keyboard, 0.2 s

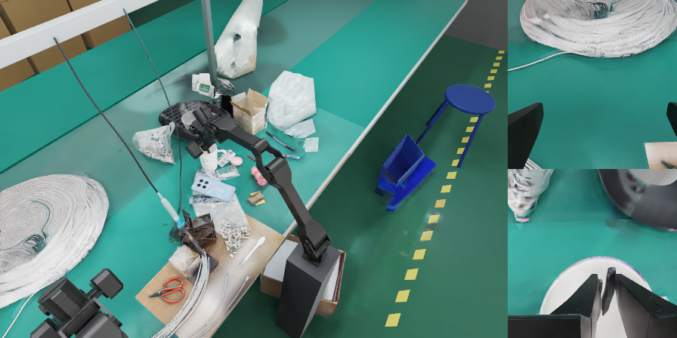R -204 930 951, -37 79 48, 68 -13 72, 9. L -421 778 266, -61 64 47, 61 0 79, 86. Camera 1052, 0 75 66, 100 0 0

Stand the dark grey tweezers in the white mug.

R> f13 w1 x6
